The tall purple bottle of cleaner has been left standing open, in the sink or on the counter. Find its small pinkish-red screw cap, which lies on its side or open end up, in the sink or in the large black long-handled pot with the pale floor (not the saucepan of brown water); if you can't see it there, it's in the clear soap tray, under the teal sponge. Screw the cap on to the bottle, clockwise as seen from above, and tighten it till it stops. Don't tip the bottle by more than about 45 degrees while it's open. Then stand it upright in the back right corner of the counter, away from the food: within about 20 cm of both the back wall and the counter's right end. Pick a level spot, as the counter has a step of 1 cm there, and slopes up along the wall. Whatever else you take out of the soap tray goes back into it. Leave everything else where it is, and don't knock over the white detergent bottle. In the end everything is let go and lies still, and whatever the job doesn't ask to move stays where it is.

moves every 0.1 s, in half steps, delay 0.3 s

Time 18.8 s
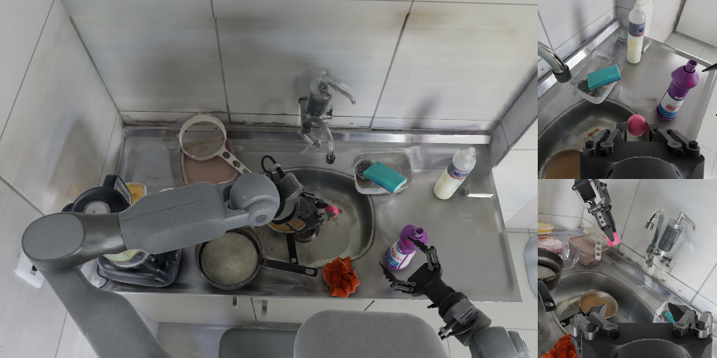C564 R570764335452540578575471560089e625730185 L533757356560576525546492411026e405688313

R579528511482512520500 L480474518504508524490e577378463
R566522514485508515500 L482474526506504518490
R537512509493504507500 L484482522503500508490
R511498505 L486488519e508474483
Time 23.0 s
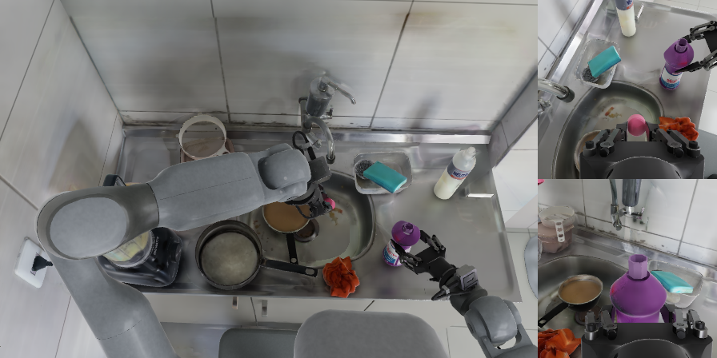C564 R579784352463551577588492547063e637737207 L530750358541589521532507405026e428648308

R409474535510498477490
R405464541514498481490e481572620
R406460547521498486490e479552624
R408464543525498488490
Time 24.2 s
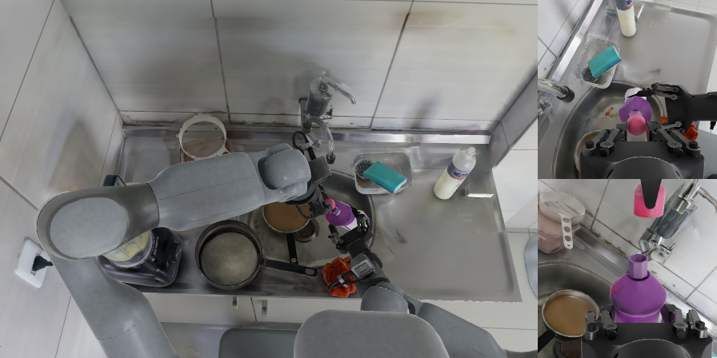C564 R542781367481544588581456540063e636752256 L530750358541589521532507405026e428648308

R500490504
R500494502
hold
hold
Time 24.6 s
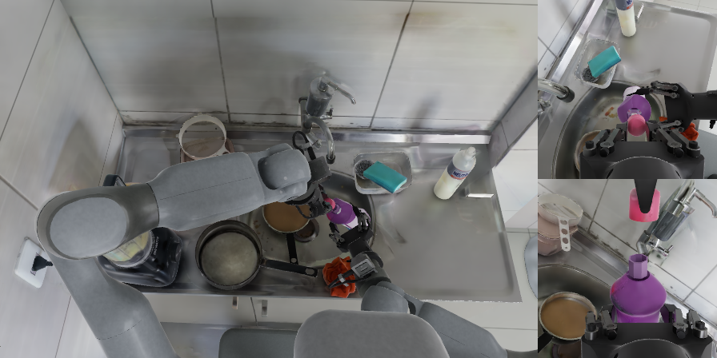C564 R542780368481543588581456539063e636752256 L530750358541589521532507405026e428648308

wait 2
L502514504498502498490
L505530510
L503530510e532486503
L509524507e546474496
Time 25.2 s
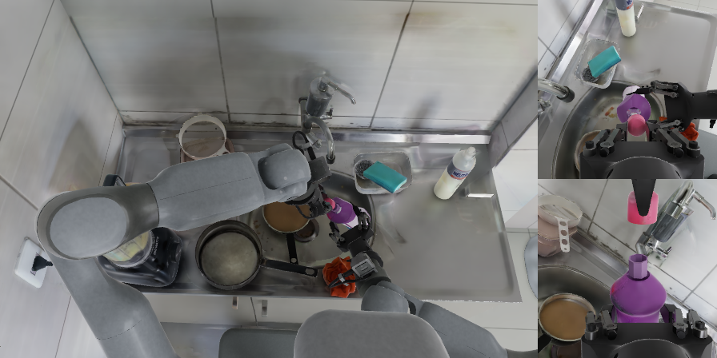C564 R542779368481542589581455538063e636752257 L530750358541589520531507405026e428648308

L507522509
L507526507
L509524505e536488503
L511520505e542482498
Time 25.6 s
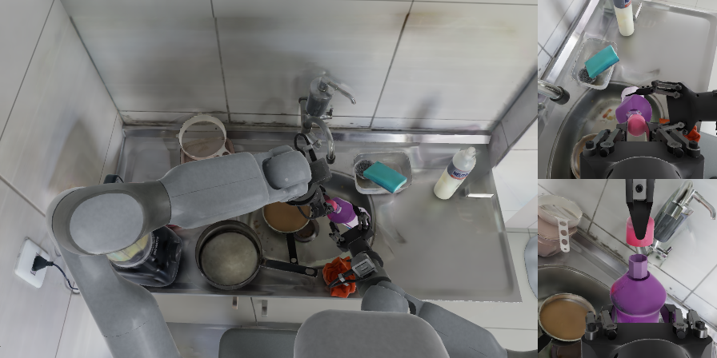C564 R542779368481542589581455538063e636752257 L532755359542589519531506405026e433646309

L505514508
L504516502
L506516501
L506516501
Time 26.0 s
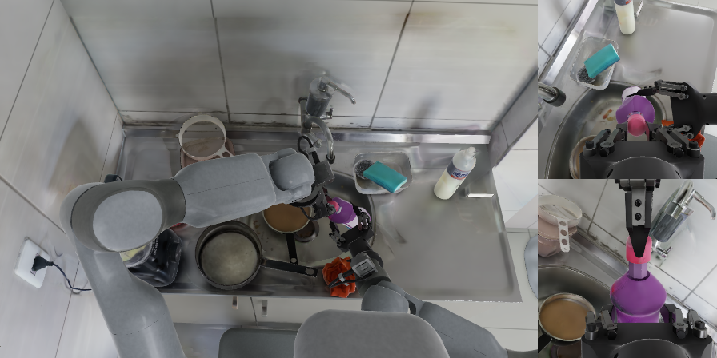C564 R542779368481542589581455538063e636752257 L534760360542589520531506405026e439645310

L506514501e520498504
L506514501e520498504
L502508500
L502506500
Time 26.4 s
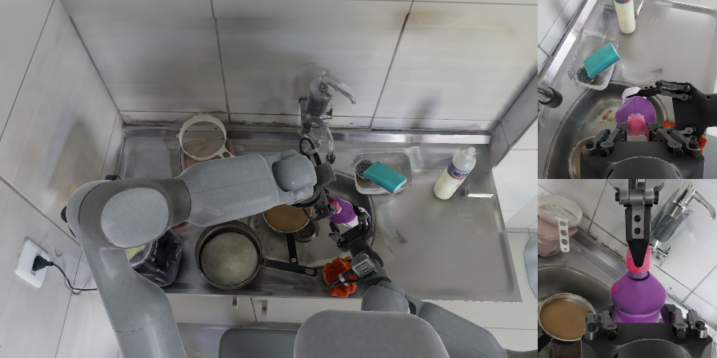C564 R542779368481542589581455538063e636752257 L535762361542589520531506405026e441646311

L502506500
L502506498
L500500500
hold
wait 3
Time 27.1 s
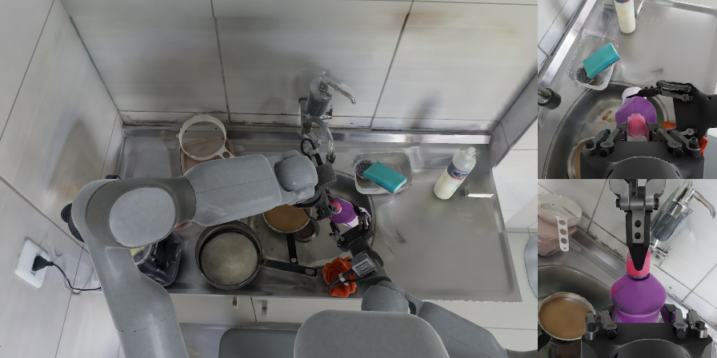C564 R543780368482543589581455538063e636752257 L535763361542589520531506405026e443645311

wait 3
L500502500508516503490
L500502500517532506490
L500502498521542508490
L500500498521546510490
L500502498527560514490e489510507
L500502500536574517490e481518512
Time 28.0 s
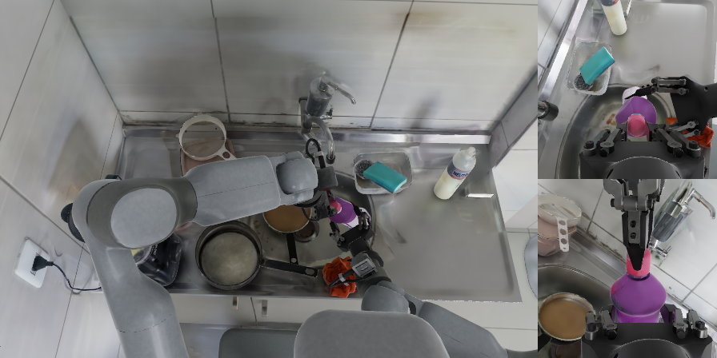C564 R543779368482543589581455538063e636752257 L535763362542588520514515402026e443645311

L502502500536574515490
L502502498536574515490
L500502498536576517490e488508503
L498500498536576517490e475518510
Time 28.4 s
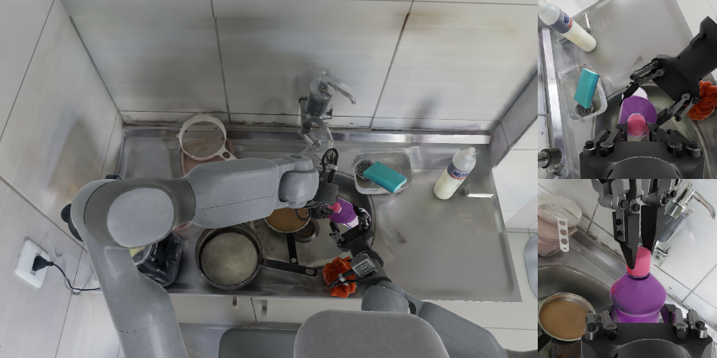C564 R543779368482542589581455538063e636752257 L535763362542588520465536413026e442646311

L502500498534574515490
R502504500 L502502500536574517490
R502506500 L502502500536576517490e483516508
R502506500 L502504500536576515490e467528515
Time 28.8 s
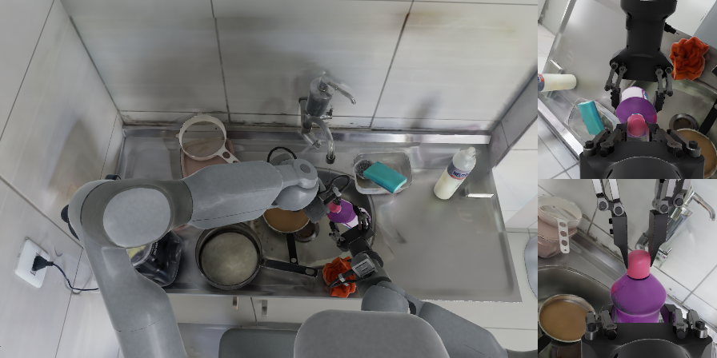C564 R542779368481542589581456538063e636752257 L535763362542589519421546460026e441646311

R502504500 L504504500533574513490
L502502500536574515490
L502500500536576515490e473522511
L502502498536576517490e469532515
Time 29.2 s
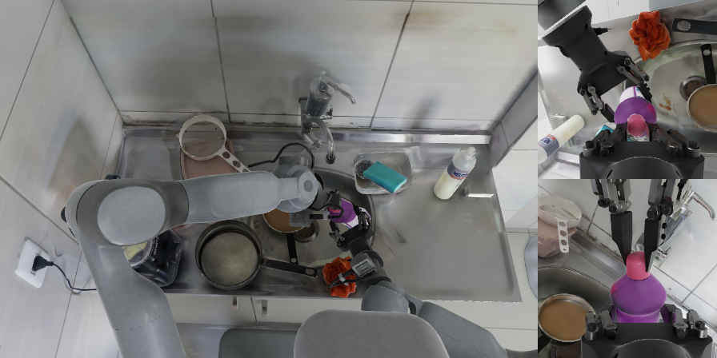C564 R542779368481542589581455538062e636752257 L536764362542589519410537524026e438648312

L504504500534574515490
L502500500536576515490
L500500500500500500490
L500500500500500500490
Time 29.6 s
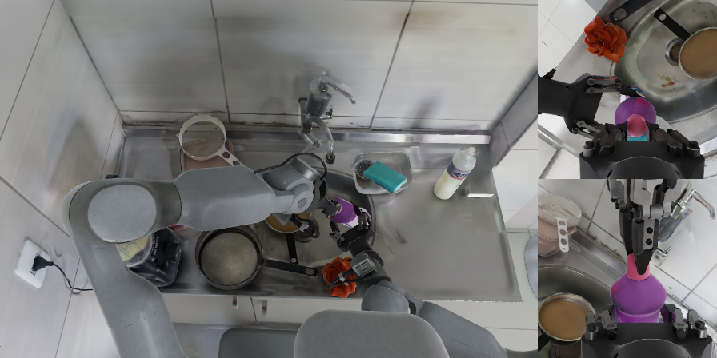C564 R543779368482542589581455538062e636752257 L536764362542589519438513577027e435652314

L502500500513524505490
L502500500504508502490
hold
hold
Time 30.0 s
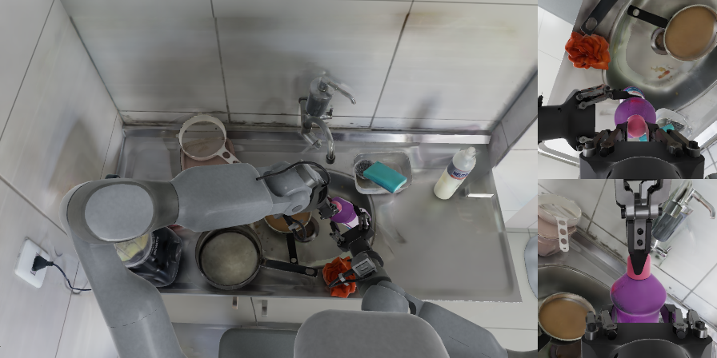C564 R543779368482543589581455538062e636752256 L536765362541589519455502589026e434653314

L502500500506516503490
L500498500515532507490
L500500500500500500490
L500500500500500500490
L500498500506512501490
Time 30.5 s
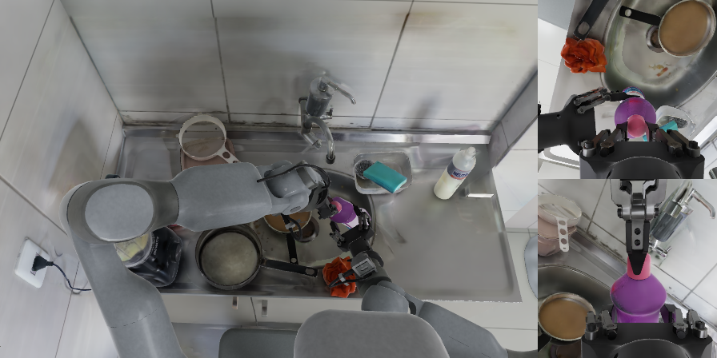C564 R543779368482543589581455538062e636752256 L536764362541589519464497593026e434653314

L500496500
hold
hold
hold
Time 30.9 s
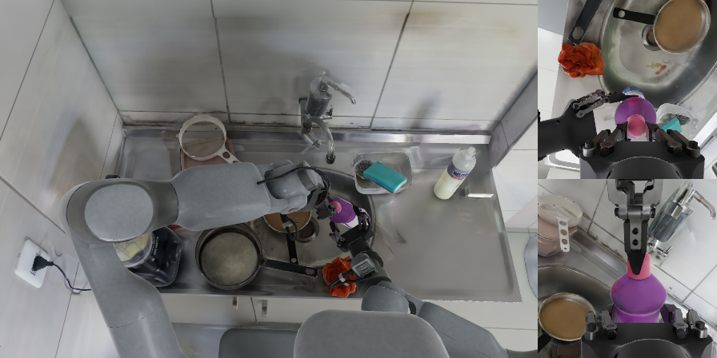C564 R542779368481543589581455539062e636752257 L536764362541589518468496594026e434652314

L500498500500500500535
L500498500500500500535
L494486497500500500529
R502502502e512474523 L487472493500500500510
R512502501498502502490e522458520 L471454489e478464462
R526496504498502502490 L458444484e471454446
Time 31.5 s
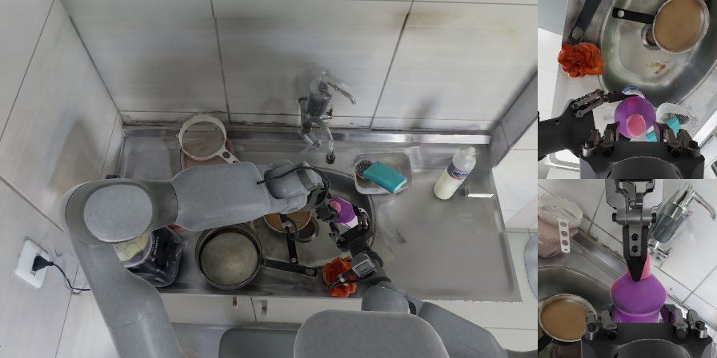C564 R542779368481542589581456539062e636751257 L535764362542589519468495595054e433651313

R554492501495504513490 L432448486
R576490499492504521490 L412460484
R621486501490508525490e568340431 L412474484
R645484501487510529490e557304424 L422480485e456480442
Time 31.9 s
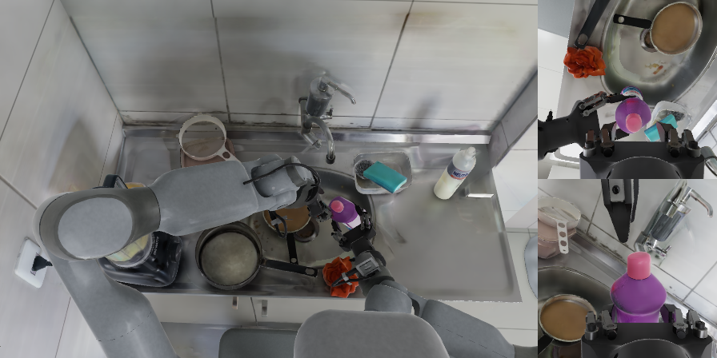C564 R544778368479543588583460539062e640743257 L529754360542589519468495595059e427646305

R669488504488514521490 L457492490e491476463
R675490508491516515490 L486498499
R671498506493516509490 L500504496
R671500506494518505490 L500502496
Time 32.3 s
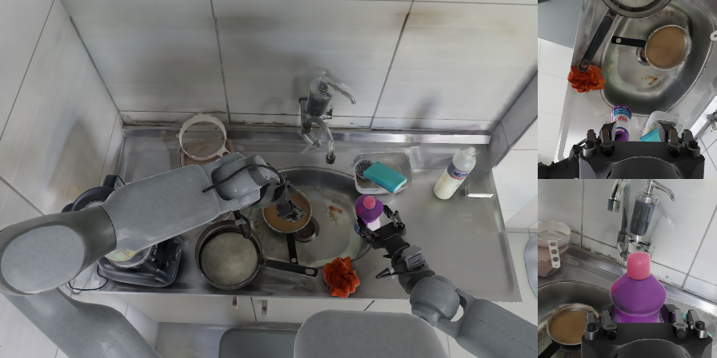C564 R562774367470543585590485540062e651716245 L513748358542589519468495595059e416642294

R669502506496518502490 Le521480492
R669500508498518502490 Le525476490
R668498509498520502490
R668494509498520502490
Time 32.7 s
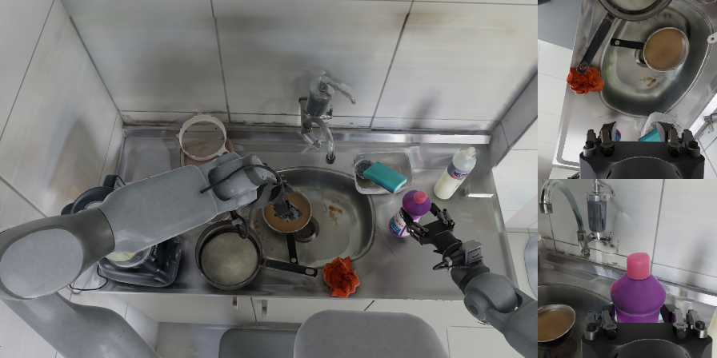C564 R591773368471544585594495534062e651689237 L512748357542589519468495595059e417641293

R664492513498518502490
R664490517500518502490
R658490532500520502490 Le521482492
R651492542500522502490 Le521484492
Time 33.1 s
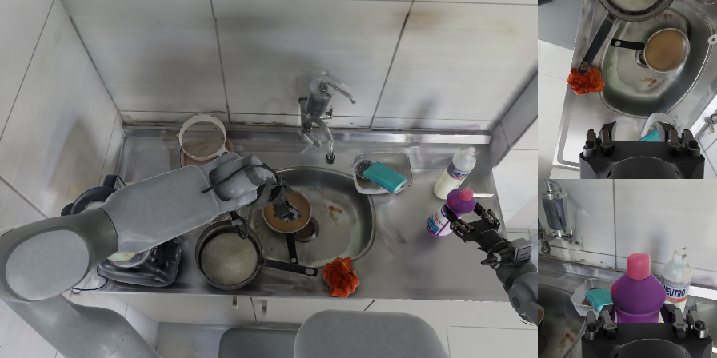C564 R619773370477545586597499526062e649681234 L512748357541589519468495594059e419639292

R629488568504520502490
R614490586504518502490
R582490607506516503490
R559490619506514503490
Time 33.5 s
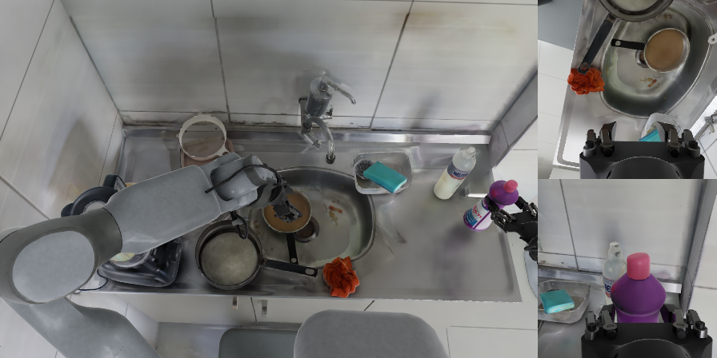C564 R647773376486547587599500516062e649685235 L512748357541589519468495595059e421637291

R525496622507508505490
R505498622507506505490
R493504601507504507490
R489506581509502507490 Le512492497
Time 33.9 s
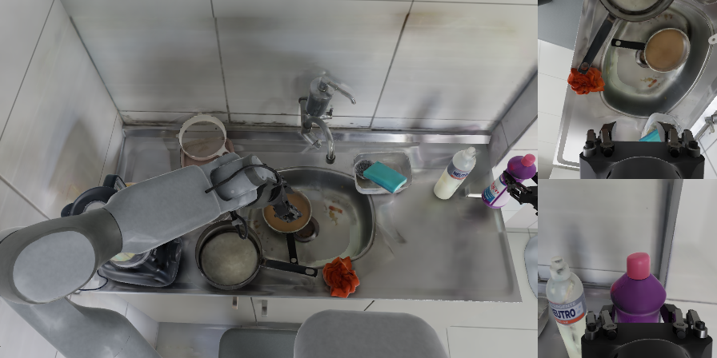C564 R661775396493548587600498509062e652707243 L512748357541589519468495594059e421637291

R499512550504502504490 Le512492497
R499516530
R501506516e491520513
R505496508e496510502
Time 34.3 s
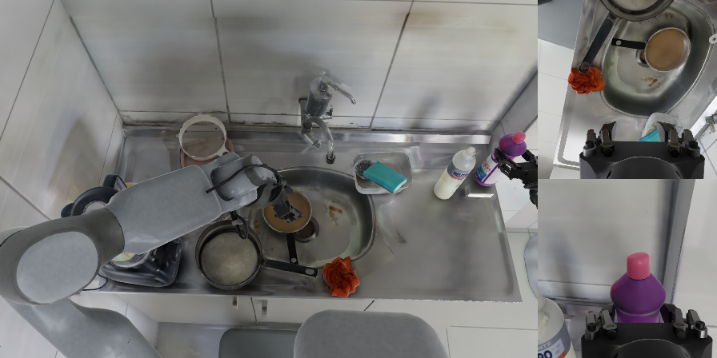C564 R660778413493546588600499508062e648726255 L512748357542589519468495595059e422636290

R508490503504504504490
R508492501
R508492501
R508490503
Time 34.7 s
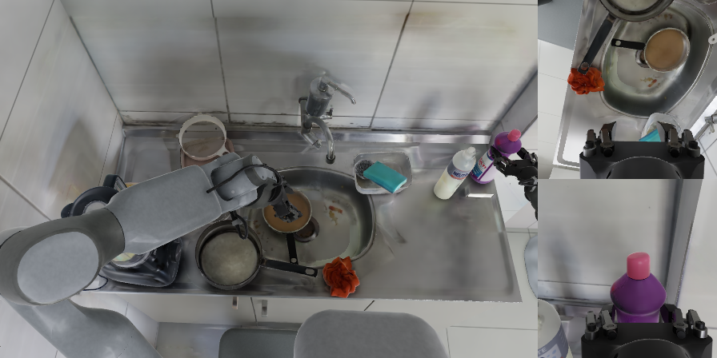C564 R659780415493546589600500508062e646730259 L512748357541589519468495594059e423636290

R506492503
R506496501
hold
hold
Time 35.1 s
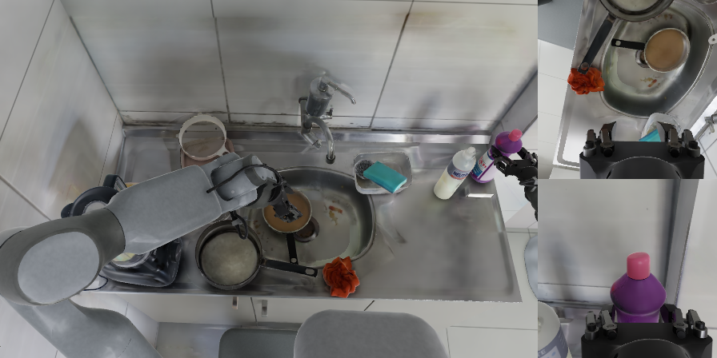C564 R660780416493545589600501507062e646730258 L512748357541589519468495595059e423635290

R500504500
R500508500
R500512500
R498516500
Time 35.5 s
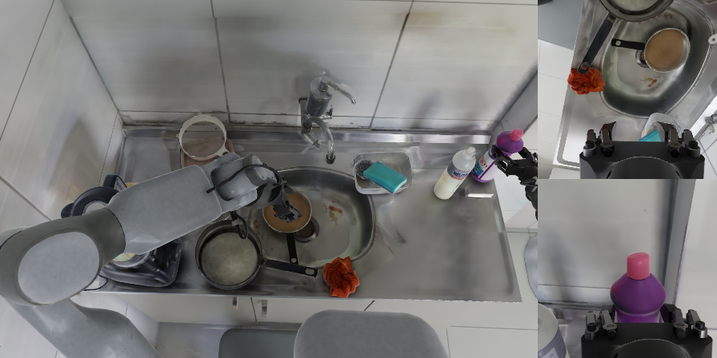C564 R660779416494545589600501507062e646730258 L512748357542589519468495595059e423635290

R496516500
R494516501
R494516501
R496516500
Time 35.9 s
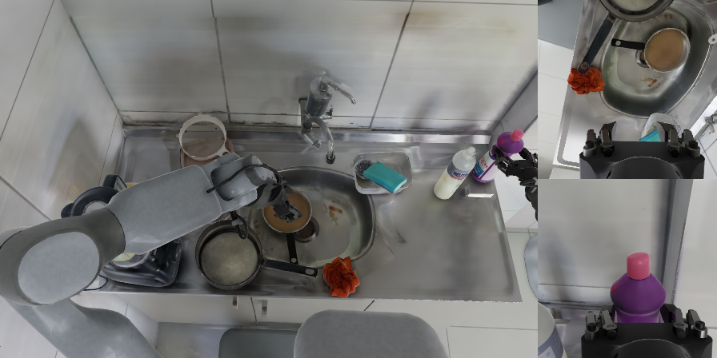C564 R661781416494544589600501506062e646730259 L512748357542589519468495595059e423635290

R496516498
R496518498
R496522498
R496526496
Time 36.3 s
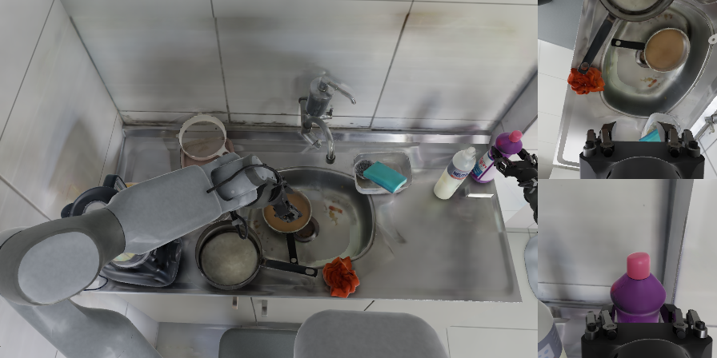C564 R661782416494544590600501506062e646731259 L512748357542589519468495595059e423635290

R496528496
R500500500500500500490
hold
hold
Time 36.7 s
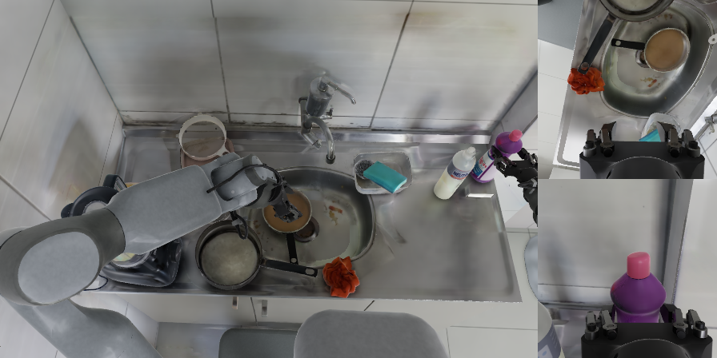C564 R661782417494543590600501506062e646732259 L512748357542589519468495595059e423635290

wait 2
R500504500500500500514
R500502500
R498502500500500500525
R498506498498500500518
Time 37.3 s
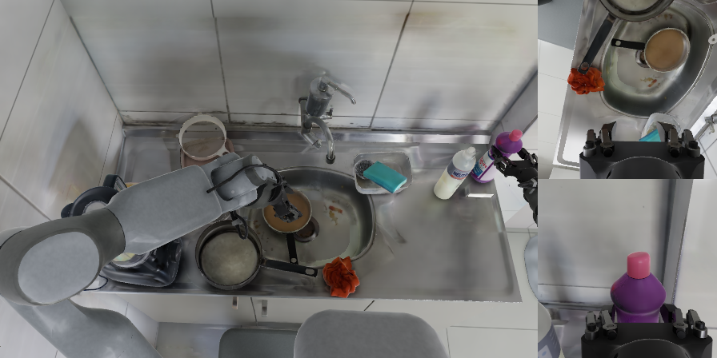C564 R661782417494543590600500506063e646732259 L512748357542589519468495595059e423635290

R500506496498500500511
R499502494
R500496480
R503488466
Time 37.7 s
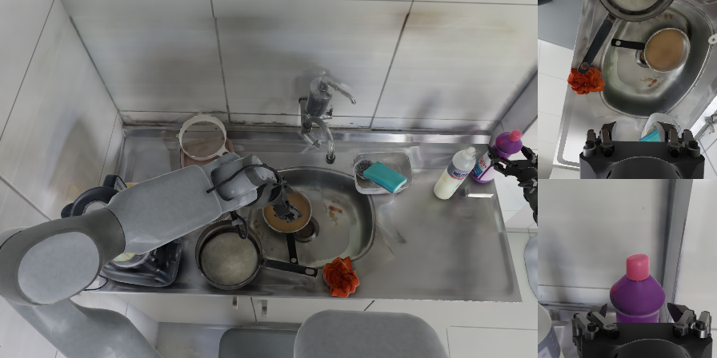C564 R661781417494542590600501506088e646731259 L512748357542589519468495595059e423635290

R508474439
R510464417
R513464406
R515466402
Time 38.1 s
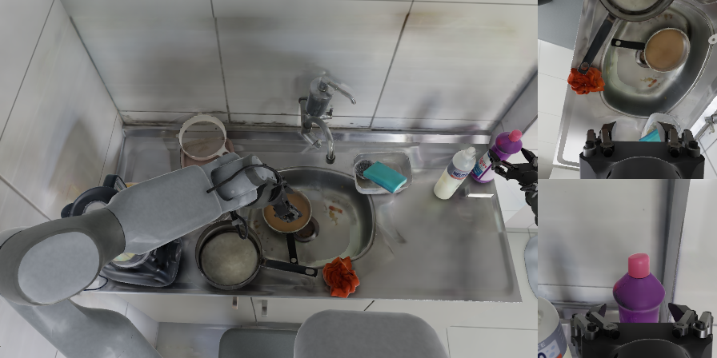C564 R660778411493542591600502506089e648724253 L512748357542589519468495595059e423635290

R510486439495498494500
R510506473495498494500
R499508494
R500506496
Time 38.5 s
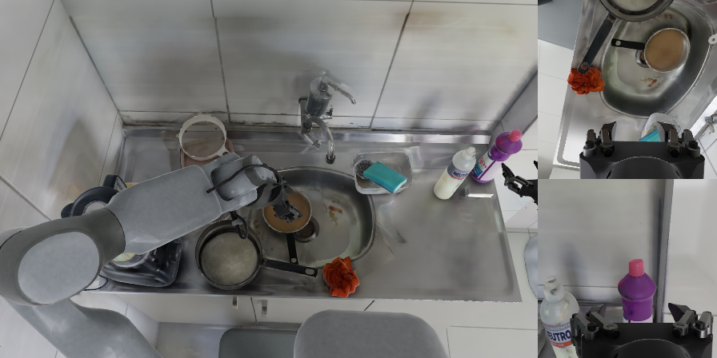C564 R662771396494541591600502506089e652707242 L512748357542589519468495595059e423635290

hold
hold
hold
hold
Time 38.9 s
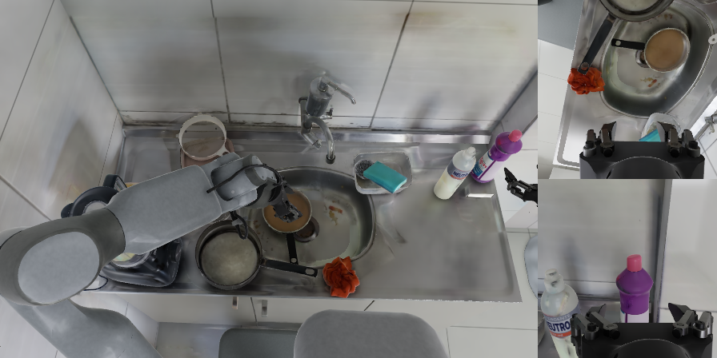C564 R663771394494542591600501507089e652704241 L512748357542589519468495595059e423635290

hold
hold
hold
hold
hold
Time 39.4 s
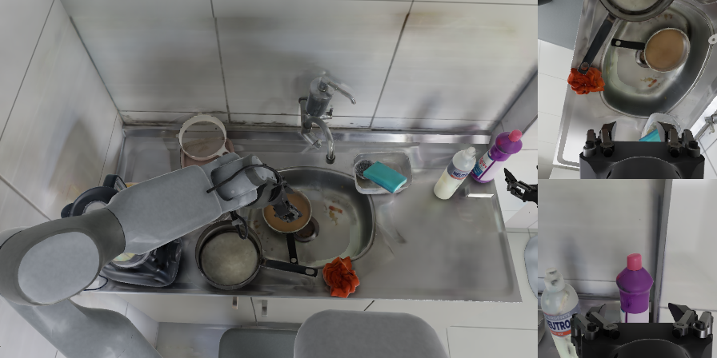C564 R663771394494542590600501507089e652704241 L512748357542589519468495595059e423635290

hold
hold
hold
hold
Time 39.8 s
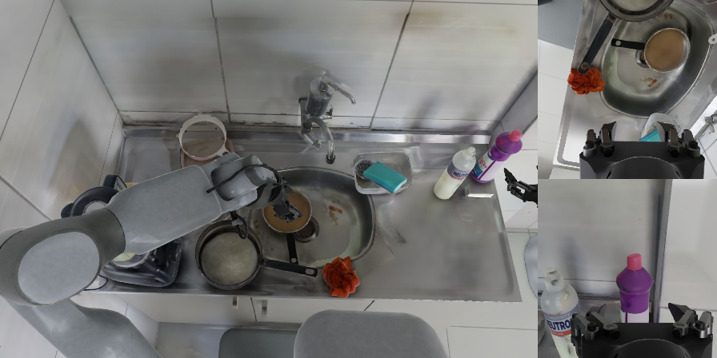C564 R663771394493542590600501507089e652704241 L512748357542589519468495595059e423635290

hold
hold
hold
hold
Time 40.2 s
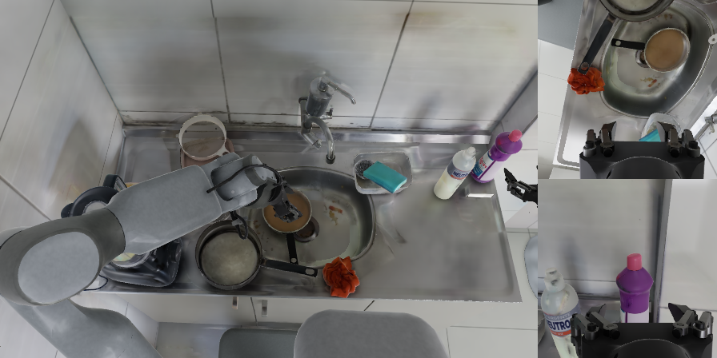C564 R663771394493542590600501507089e652704241 L512748357542589519468495595059e423635290

done
